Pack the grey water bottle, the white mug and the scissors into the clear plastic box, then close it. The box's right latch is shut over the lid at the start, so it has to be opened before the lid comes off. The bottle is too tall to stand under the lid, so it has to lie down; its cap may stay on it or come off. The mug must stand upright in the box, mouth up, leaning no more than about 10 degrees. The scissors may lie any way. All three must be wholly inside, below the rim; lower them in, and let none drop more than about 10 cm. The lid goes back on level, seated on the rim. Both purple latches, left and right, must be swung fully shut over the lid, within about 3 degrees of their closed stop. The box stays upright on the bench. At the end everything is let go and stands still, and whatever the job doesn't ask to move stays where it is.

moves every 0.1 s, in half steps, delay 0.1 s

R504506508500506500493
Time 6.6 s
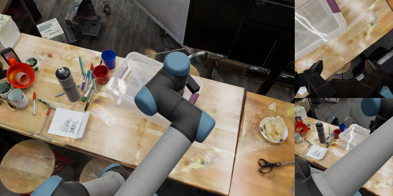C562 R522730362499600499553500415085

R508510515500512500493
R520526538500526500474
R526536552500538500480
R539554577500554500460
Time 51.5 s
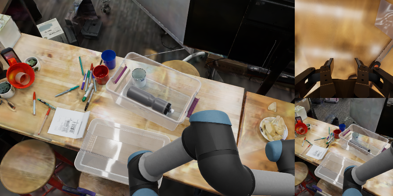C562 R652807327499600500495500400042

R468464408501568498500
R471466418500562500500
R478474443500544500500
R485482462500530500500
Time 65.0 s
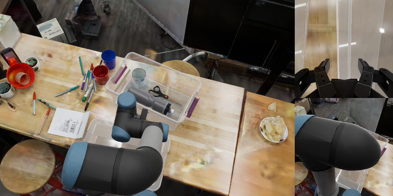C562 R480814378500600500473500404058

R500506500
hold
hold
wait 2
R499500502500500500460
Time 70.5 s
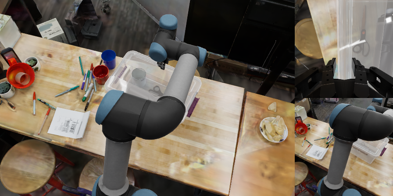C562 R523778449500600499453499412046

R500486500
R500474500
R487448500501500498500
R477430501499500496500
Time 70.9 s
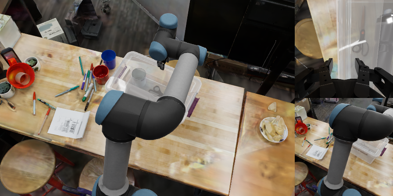C562 R522776449500600499453499412046

R435438499495500488485
R406458498493500483485
R370478495490500478471
R359480496491500476485
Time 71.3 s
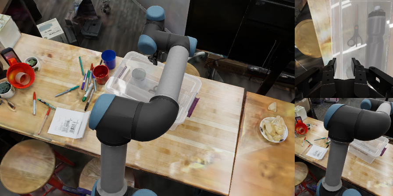C562 R510768449507600495453499412031

R350488497487498475471
R349494499487498475484
R353510507486500472484
R354524513486500471500
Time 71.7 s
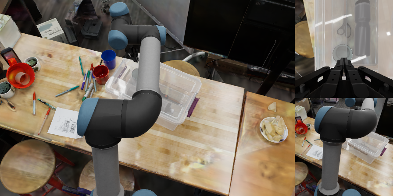C562 R484766448522597488453499412002

R357538521485500468500
R361544522485500468500
R385554519485500468499
R409562516484500470499
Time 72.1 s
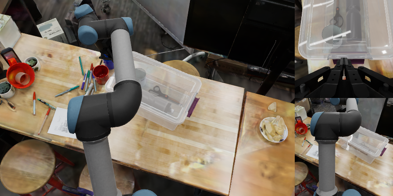C562 R459773451540589479453500412001

R454582507481500467499
R484602499480500462499
R516598490484500470499
R525582487489500480499
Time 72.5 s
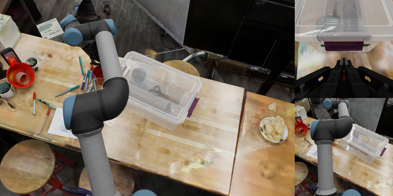C562 R451788452558576469453500412001

R535562482496500492499
R541558477
R538542480
R531528487
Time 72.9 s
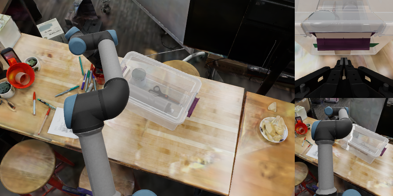C562 R457801449562571467453500412001

R516508497
R509498499
R501492503
R502492501
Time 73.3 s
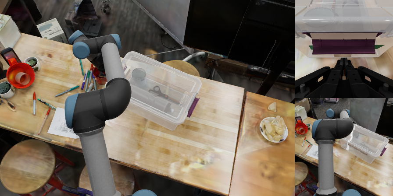C562 R459804447562571466453500412001

R501492503
R501492503
R501494503
hold
hold
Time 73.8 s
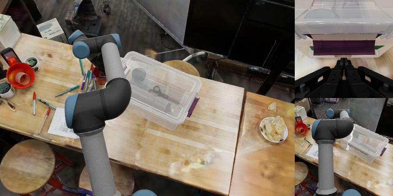C562 R460803447562571467453500412001

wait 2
R505494497
R513488493
R508482494
R500478500
R490474505
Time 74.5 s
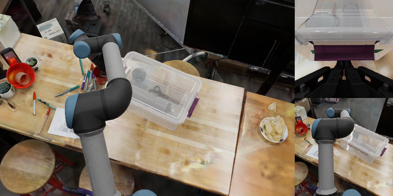C562 R461801447562571467453500412001

R487470507
R486476506
R483482507
R486502504
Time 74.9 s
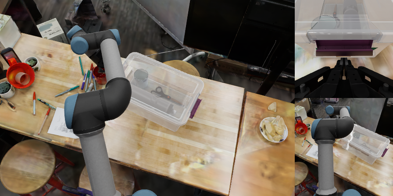C562 R459795448562571467453500412001

R491518501
R507538492
R519544485
R522542482
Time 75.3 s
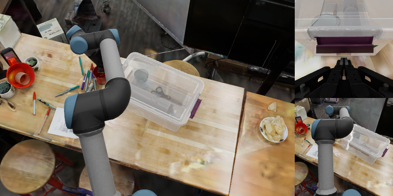C562 R459797448562571467453501412001

R519530487
R508506494
R503488499
R492472504
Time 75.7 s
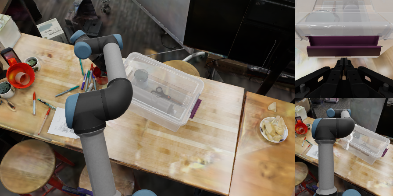C562 R462801446562571467453500412001

R486470506
R481468509
R481474509
R481476507
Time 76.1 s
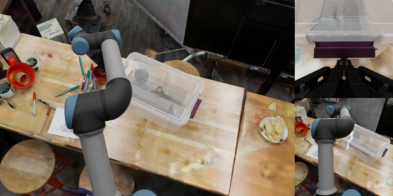C562 R460795447562571467453500412001

R484478505501500504499
R487478502507500517499
R491480501514500529499
R496476499519500539499
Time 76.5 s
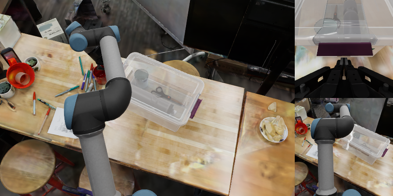C562 R458790449558575469453500412001

R499476497521500540499
R501478496520500542499
R501478496520502542499
R504480495520500542499
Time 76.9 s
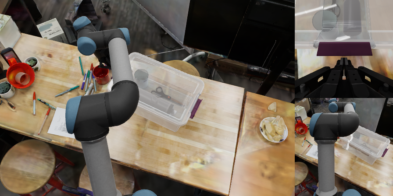C562 R458786448538591480453500412001

R506480494522500543499
R511480491522500543499
R514480490520500542499
R513484492516500530499
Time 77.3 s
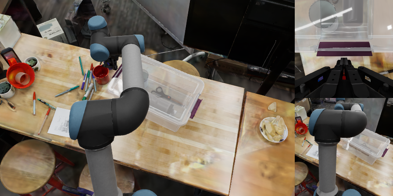C562 R461781447509599495453500412001

R509490492510500522499
R503496497505500510499
hold
hold
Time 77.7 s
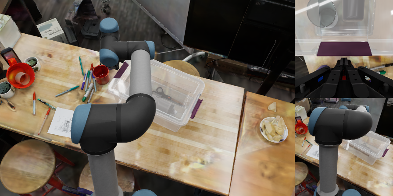C562 R462779446500600500453500412001

hold
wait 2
R493490502
R487476507
R490448505
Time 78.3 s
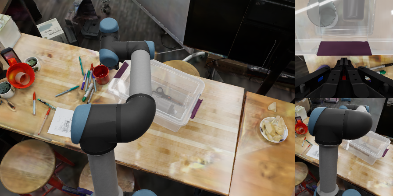C562 R461778447500600500453500412001

R496430501
R531440482501500503499
R560460468
R602486448502500507499
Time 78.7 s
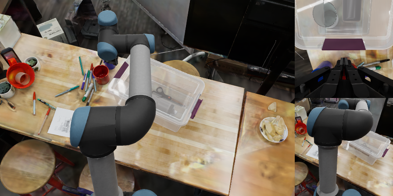C562 R463769445500600500453500412001

R622494437504500508499
R640502428505500510499
R642502427505500510499
R642504427505500510499
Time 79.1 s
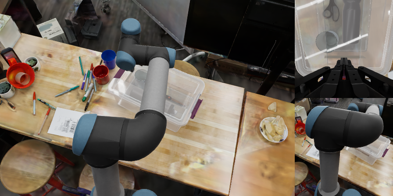C562 R485768434495600502453500411001

R643506425505502510499
R642506427506502508499
R642506427505500510499
R643504425505500510499
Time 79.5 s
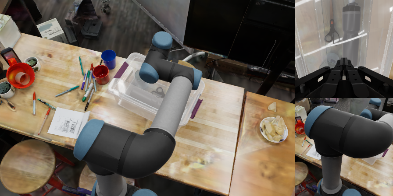C562 R511769420489599505453499412001

R641506424505500510499
R641506424506500508499
R642506427506500508499
R643506425505500510499
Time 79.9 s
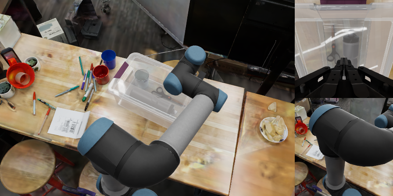C562 R537770407483598509453500412001

R641506424505500510499
R631510430505500510499
R620514437505500510499
R582544458506500514499
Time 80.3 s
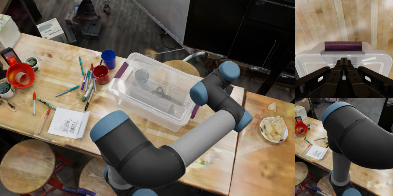C562 R561771393478597512453500412001

R551572476509500518499
R511602497510500522499
R499612504512500523499
R475604513508500515499
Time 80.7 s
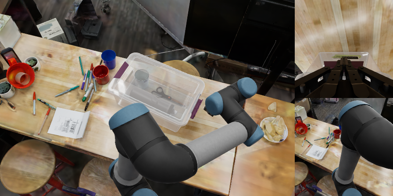C562 R569786389466592518453500412001

R462588520504500508499
R461560519
R470546516
R484514510
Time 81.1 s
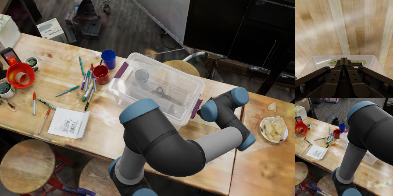C562 R564798392463591520453500412001

R492494506
R497474501
R503468499
R506464500
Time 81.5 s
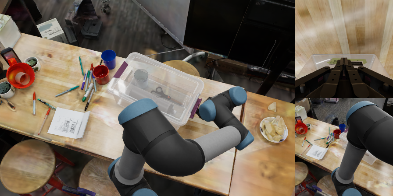C562 R563797393463591519453500412001

R509464499
R506464500499500497499
R506462500496500492499
R504464501492500485499
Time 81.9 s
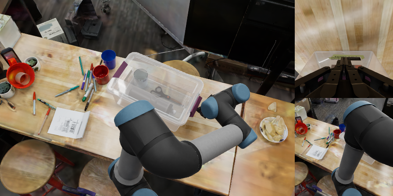C562 R563791392463591519453499412001

R501466503489500480499
R494468505486500471499
R492466506482500465499
R487468508479500460499
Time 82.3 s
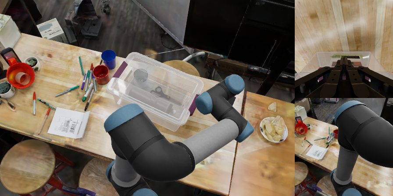C562 R563785393476596512453500412001

R484472510478500462499
R484480510484500470499
R489484509489500480499
R494490506497500491499
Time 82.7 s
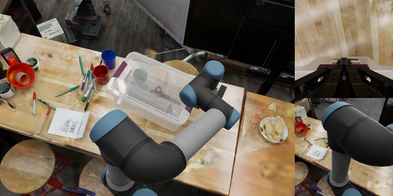C562 R560780394498600500453499412001

R499494504
hold
hold
R504486499
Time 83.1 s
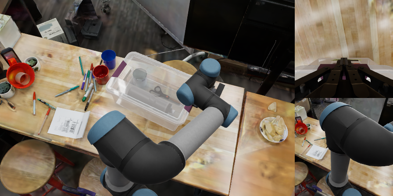C562 R560780394499600500453500412001

R509474497
R507444498
R502424501
R469410518500500500536
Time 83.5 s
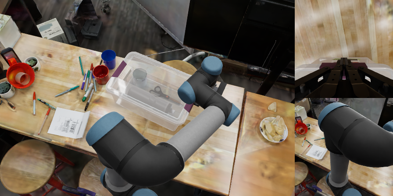C562 R560774394499600500453500412001

R439414534500500500536
R417426545501500498540
R416436547501500498540
R437456535500500500540
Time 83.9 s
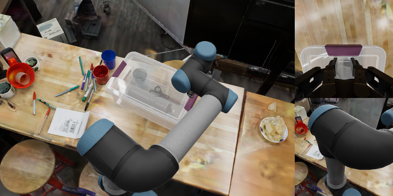C562 R550759400500600500453500412034

R459470525500500500540
R484488510500500500531
R492496506500500500518
R500500500500500500505
